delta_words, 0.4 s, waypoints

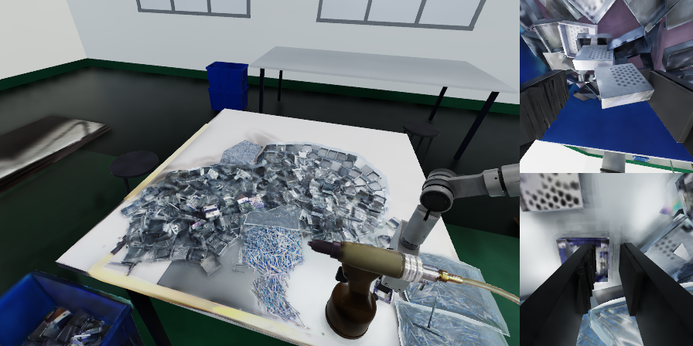R 342 604 351, 0 100 1, 52 -1 86, 22. L -534 719 99, 23 91 -35, 57 16 80, 72. Base. Camera 624, 2 59 81, 100 -3 0

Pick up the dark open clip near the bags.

R right 1 down 1 close 22 L right 0 tipaway 0 B500500500
